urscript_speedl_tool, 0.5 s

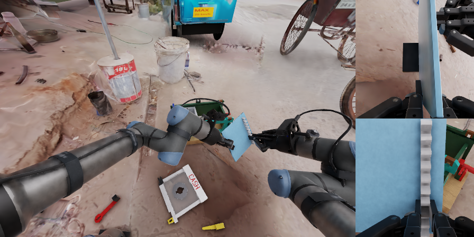R 342 508 326, -45 63 63, 76 -9 64, 13. L 223 503 272, 78 62 -6, 45 -64 -62, 7. Camera 750, -2 75 66, 100 3 0

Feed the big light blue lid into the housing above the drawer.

speedl(in_tool([0.001, -0.001, -0.003, 0.01, 0.01, 0.01]), a=5) # right
rq_move(185) # right
speedl(in_tool([0.000, 0.000, 0.000, 0.00, 0.00, 0.00]), a=5) # left
rq_move(255) # left
